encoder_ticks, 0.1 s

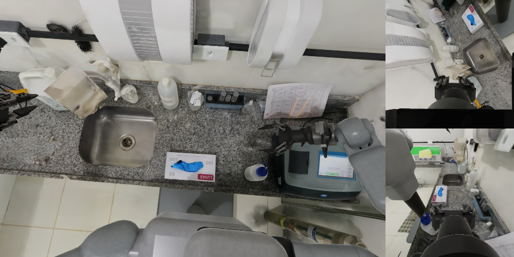R joints 100 17 -141 101 67 2 -72, 381 -217 236, -2 78 -62, 100 3 1, 86. L joints 22 38 -16 -92 -39 -34 74, 366 495 515, 62 -20 -76, -66 39 -65, 39. Camera 171 31 1082, 26 2 -96, 9 -100 0
3186,2240,439,3195,2807,2070,1228,86,2294,2477,1867,1004,1600,1659,2894,39

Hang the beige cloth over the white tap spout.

done
